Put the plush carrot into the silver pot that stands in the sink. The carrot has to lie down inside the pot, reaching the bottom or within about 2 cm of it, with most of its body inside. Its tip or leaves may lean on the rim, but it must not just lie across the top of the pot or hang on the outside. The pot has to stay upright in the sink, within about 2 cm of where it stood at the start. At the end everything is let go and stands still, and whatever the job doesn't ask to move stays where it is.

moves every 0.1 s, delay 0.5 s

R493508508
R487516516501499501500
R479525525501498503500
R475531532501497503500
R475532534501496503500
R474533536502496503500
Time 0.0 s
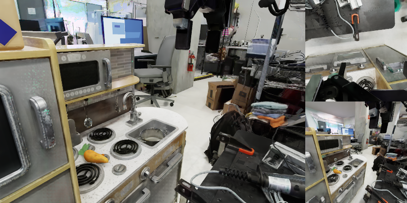C521 R519510319498599489430491429089e623408276

R472531537502495504500
R471531537503495504500
R477523530502496503500
R476523530502495503500
R475524531503495504500
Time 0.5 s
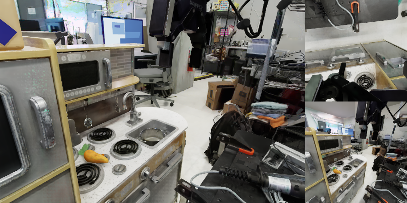C521 R513519326494599490431489428089e615407281

R472527534503494505500
R478523528503495504500
R477525529502495504500
R475526530502495505500
R471528533502495506500
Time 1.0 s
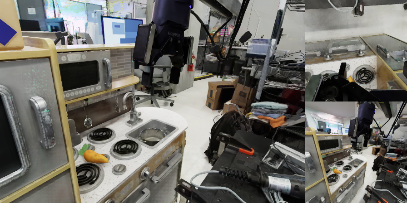C521 R505529336490599492435487425089e602406290

R476523527502496505500
R475525527501496505500
R473526528502496506500
R470528531502495507500
R476523526501496506500
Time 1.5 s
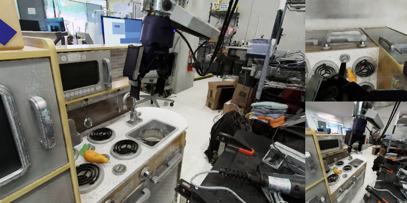C521 R498538345485599495439487422089e592408298

R475525527501496506500
R472527528502496506500
R469529530502495507500
R473524524501496506500
R473526525501496506500
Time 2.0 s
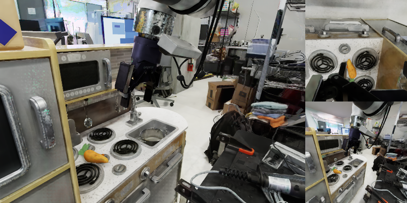C521 R490547353480598497444486418089e581413306

R471527526502496507500
R468530529502496507500
R474524523502497506500
R473526525501497506500
R471528526502496506500
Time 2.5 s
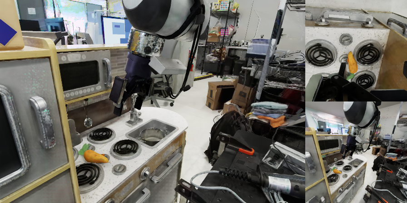C521 R483557362475597498448485416089e572420315

R468530529502496507500
R473524524501497506500
R473527524501497506500
R471529525501497506500
R468532527502497506500
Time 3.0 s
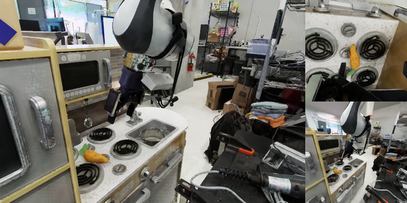C521 R476567369471596499453484413089e565428324

R473526523502498505500
R474527521501499504500
R476525519501499504500
R476522519501499503500
R478520517502498503500
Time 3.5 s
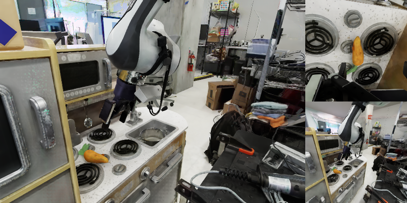C521 R469577377466594499456483412089e560439332

R482516514502498502500
R484514511502498502500
R486511509
R487509507
R488508506
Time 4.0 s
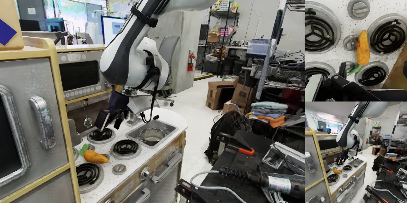C521 R462587382464593499457482412089e555450337

R489508506
R490508505
R491508505
R492506505
R494503505
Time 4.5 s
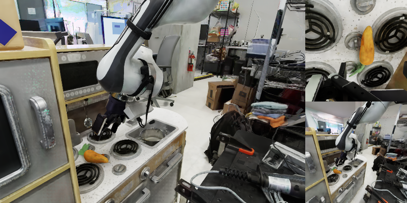C521 R459592385463593499457482412089e553456339

R495501505
R495499504
R496499504
R496499503
R497499503
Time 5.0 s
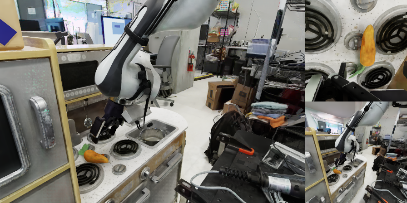C521 R457595385462593499457481412089e552460340

R498500502
hold
hold
hold
hold
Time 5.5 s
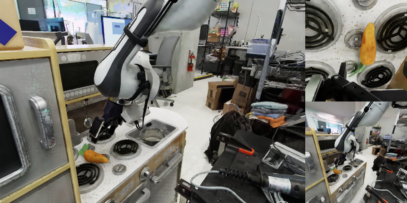C521 R456595386462592499458482411089e551460340

hold
hold
R501497500500500500473
R502494501500500500473
R494508501500500501476
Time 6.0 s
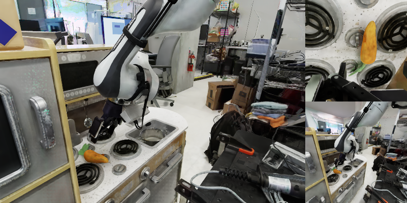C521 R455595387462593500459483410089e551461340

R487521502500500501487
R486524502
R482532502
R481533503
R481531504
R484523504
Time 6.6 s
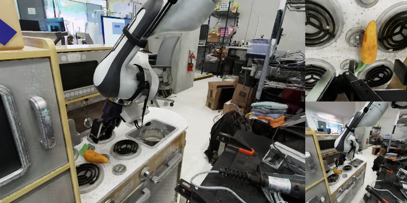C521 R455595387462592500459483410064e551462340

R486519504
R487515504
R489513504
R491512503
R492511502498503500500
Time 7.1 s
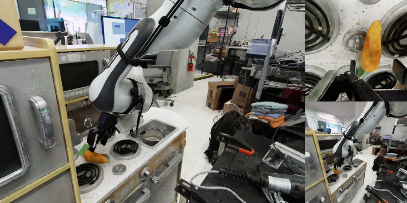C521 R450606387461592500460483410062e547472340

R494508501498503500500
R495508501498503500500
R495508501498503500500
R494508501498503499500
R496506500498503499500
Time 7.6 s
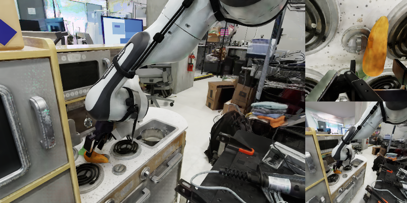C521 R446611388461592501461484409062e545480339

R497504500498503499500
R498502500498503499500
R499501500498503499500
R500500500498503499460
R500500500497503499460
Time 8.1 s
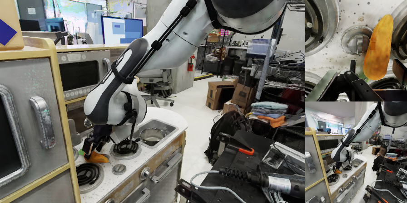C521 R445614388460592501461484409062e545483339

R500500500498502499460
R500500500499502500460
R501501500499501500461
R501501500500500500470
R501501500500500500470
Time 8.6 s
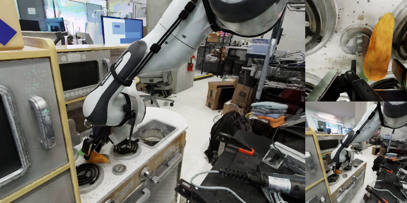C521 R444614388460592501460484410055e544485338

R500500500500500500470
hold
hold
hold
hold
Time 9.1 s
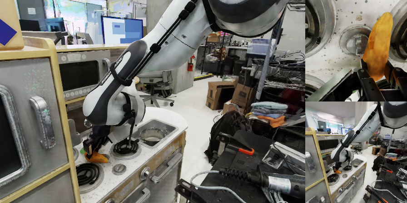C521 R444615388461592500459483411030e544484338

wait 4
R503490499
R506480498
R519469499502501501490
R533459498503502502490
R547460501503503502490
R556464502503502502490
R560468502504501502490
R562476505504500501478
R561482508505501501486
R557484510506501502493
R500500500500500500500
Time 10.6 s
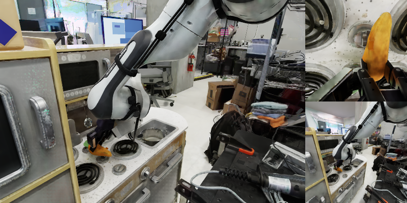C521 R449607391459591505456485412026e547477340

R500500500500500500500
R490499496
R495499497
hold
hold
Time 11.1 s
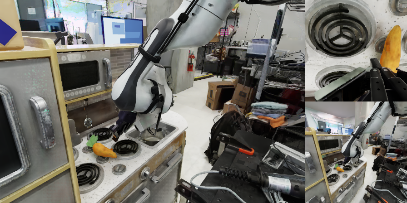C521 R466602399458590511451488414000e556466347

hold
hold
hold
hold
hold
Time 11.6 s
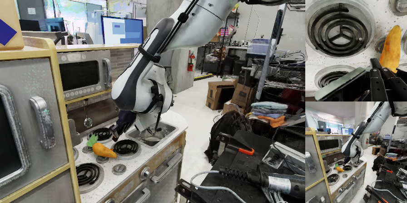C521 R465602398457590510452487413000e556466347

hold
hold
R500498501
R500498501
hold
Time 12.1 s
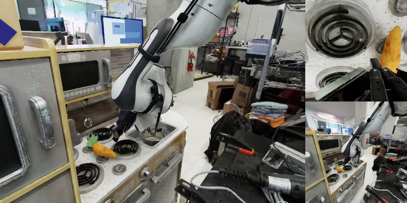C521 R465603398458590510451487414000e556466347

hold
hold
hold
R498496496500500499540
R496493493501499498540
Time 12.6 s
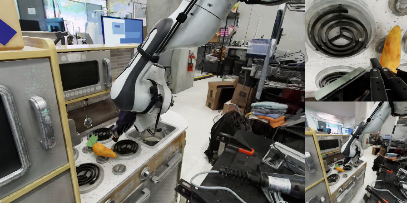C521 R465602398457590511451487414000e555466347

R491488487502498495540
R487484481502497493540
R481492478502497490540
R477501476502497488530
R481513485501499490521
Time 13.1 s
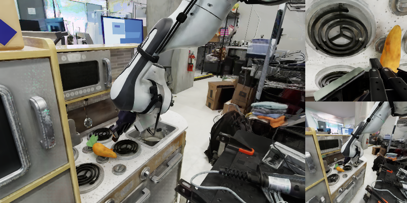C521 R465602398458590511452488413007e555466345

R486522493500500493512
R492528501499502495500
R499527507499502496500
R500526508498503497500
R498523506498502498500
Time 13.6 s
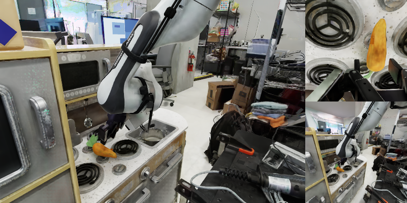C521 R458599392465593514457497410055e547464336

R497520503498502499500
R496519502498502499500
R498517501498502498500
R498517501497502498500
R498518501497502498500
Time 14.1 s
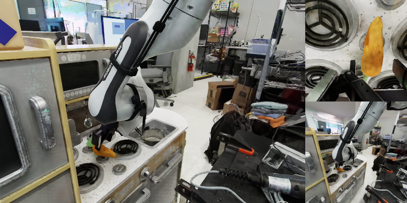C521 R455605391469594516458501409062e541469331

R499516501497502498500
R500514500498502498500
R501512500498502498500
R502510500498502498500
R502509500498502498500
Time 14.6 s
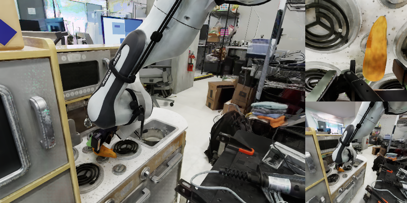C521 R454608392468594516458501409062e541473331

R503509499498502498460
R502508500498502498460
R502506500499502499460
R501503501499501500460
R500501500500501500461
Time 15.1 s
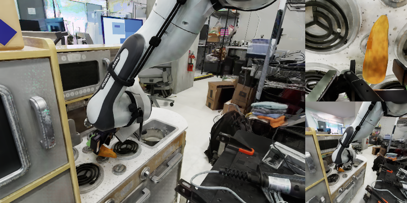C521 R453610392468594515458501409062e540475331

R500499500500500500471
R500499500500500500471
R501499500500500500471
hold
hold
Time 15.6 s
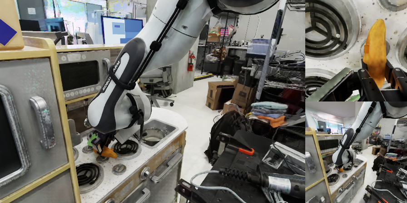C521 R453612392470594515457500410030e540477331

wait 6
R502488500
R503476500
R514462508500500502490
R525452514499501503490
R535457522499502504490
R540466526500501505490
R541476527501500506490
R531485517502499505490
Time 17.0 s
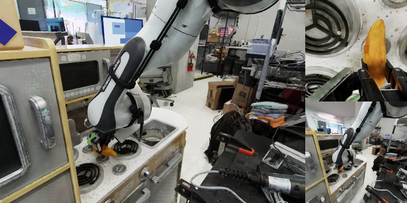C521 R453610393470594515456501410030e541476332

R528491517502499506490
R526493519503499507490
R528494525503500508490
R523494522503500507490
R524497525503500507490
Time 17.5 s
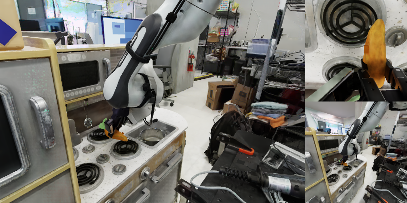C521 R464599405466593516451497413030e549465339

R523500527503500508490
R524503531504501509490
R520504526504501507490
R521507528504501507490
R520508530504501507490
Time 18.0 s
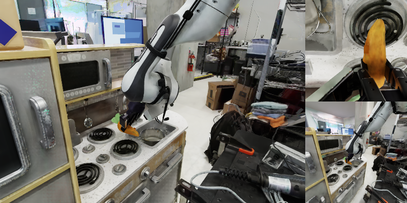C521 R475598414460590518449494414030e560464349

R520508534504501509490
R515507530504501508490
R516509532504501507490
R513509531504501506490
R510509529505501506490
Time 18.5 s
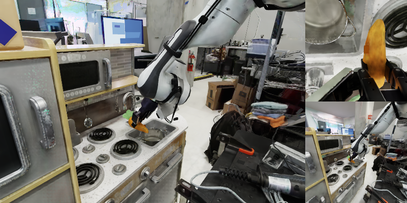C521 R485599424454587520446491416030e572468358

R508509526505501506490
R506507522504500505490
R505507519504500504490
R503506517504500503490
R502505515504499503490
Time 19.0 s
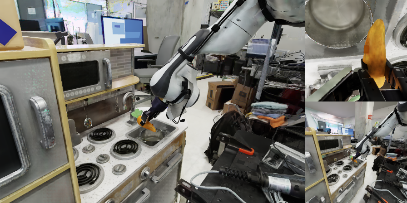C521 R493602434449584521445488418029e583474365

R501504513504499502490
R501504513503499502490
R502504512503499502490
R502504512503499502490
R501504509503499502490
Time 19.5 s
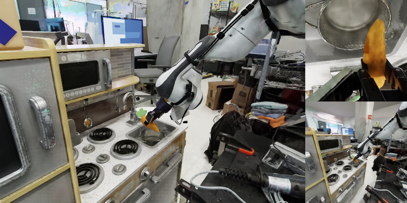C521 R497605440447581523444487418029e588479367

R500503507502499502490
R499502506502498502490
R498501505502498501490
R498500505503498501490
R498500504502498501490
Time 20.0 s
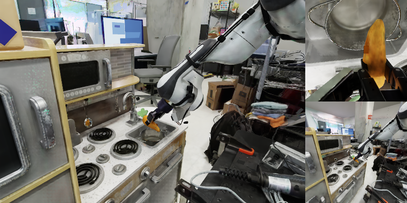C521 R499606442446581524443487419029e590482368

R498501503
R499501503
R500501502
hold
hold
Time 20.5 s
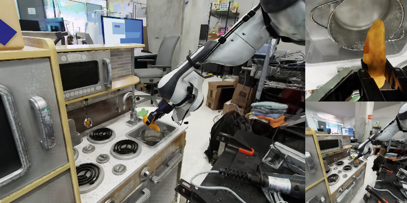C521 R499606443446580525444487418029e590483368

hold
hold
hold
hold
R501508498501501499490
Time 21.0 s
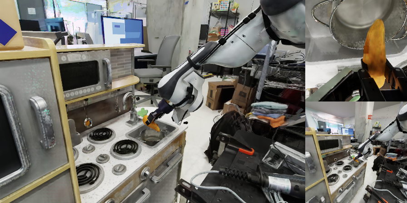C521 R499607444445579525445487418029e591485368

R502516496502501498490
R503527495503502497490
R504534497505502496490
R503529500505502497490
R501528502505502498490
R500524504504502498490
R501521506504501498490
R501516506504501498490
R500514506504501499490
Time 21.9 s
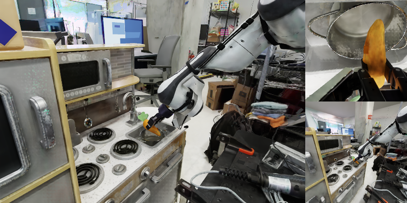C521 R499613442446580525444488418029e590488368

R500512506504501499490
R499512505504501499490
R499511504504501499490
R498509504503501499490
R498508504503500499490
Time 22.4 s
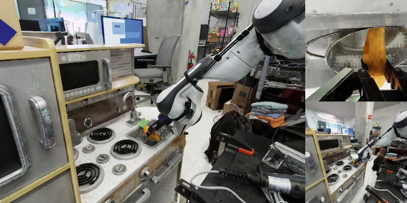C521 R500621441447580526443489418029e588495367

R498509504503500499490
R498507504503500499490
R498506503
R497504503
R497502502
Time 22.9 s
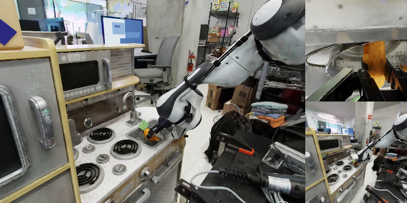C521 R500625441447580527443490418029e588499367

R497501502
R497500502502500499516
R498501502502500499516
R500501502502501499516
R501501501501501499509
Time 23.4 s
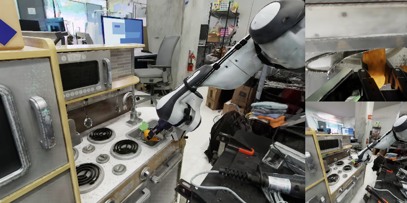C521 R500627442447580528443490418029e588501366

R502501501
hold
hold
hold
hold
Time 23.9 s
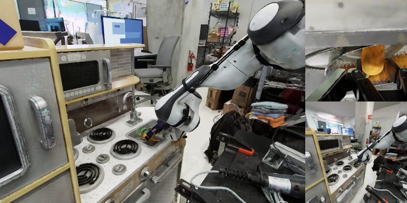C521 R499626442447580529443492418045e587502366

hold
hold
hold
hold
hold
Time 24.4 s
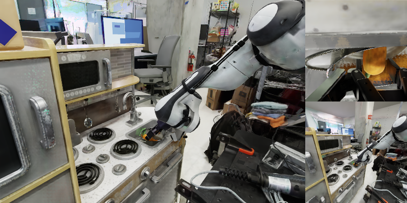C521 R500627443448580529443493418045e586502366

hold
R503489497
R507478495
R513460491499500498500
R520446485497499497500
R529435479493499490540
R536430474489499484540
R538435470487499482540
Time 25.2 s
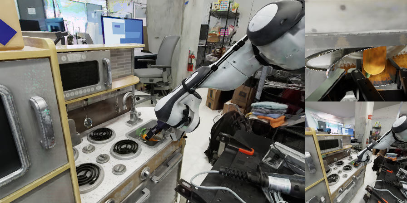C521 R500626443448580530442493419045e586500366

R535440469487500483531
R527458471490500488522
R521478474493500492512
R516494477495500496500
R512504480495500498500
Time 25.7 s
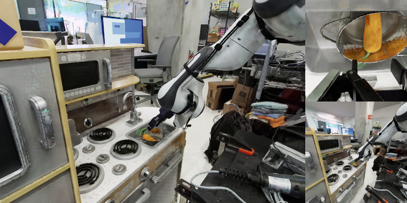C521 R504610442454584528442495419062e585482366

R508505483496500499500
R505503487496500499500
R503499490
R501497494
R500496497
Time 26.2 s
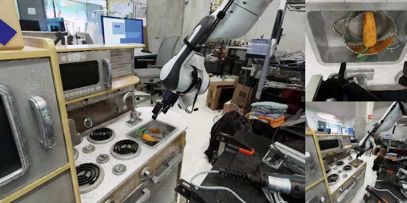C521 R510596439464590523441497419088e581461360

R500497498
hold
hold
R499502500
R499502501
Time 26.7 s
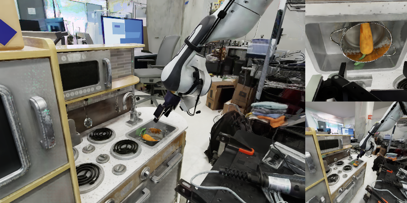C521 R512598435465592520440495420088e581460360

R499502501
R499501501
R499501501
R499501501
R499501501
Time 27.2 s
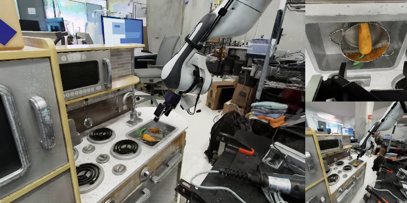C521 R512597435465592519441495419088e581459360

R499501502
R499501502
R499501502
R499501502
R499501502
R499501502
R499501502
R499501501
R499501501
R499501501
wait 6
